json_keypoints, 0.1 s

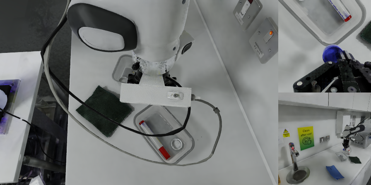R 648 -112 94, 3 0 -100, -98 17 -3, 5. Camera 598 -340 555, 3 45 -89, 100 -7 0
{"arm": {"points": [645.0, -112.3, 213.5, 660.2, -114.2, 93.9, 636.0, -110.0, 93.2]}}

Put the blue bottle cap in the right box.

{"arm": {"points": [651.3, -169.7, 194.4, 661.9, -169.5, 74.4, 641.4, -169.0, 74.4]}}
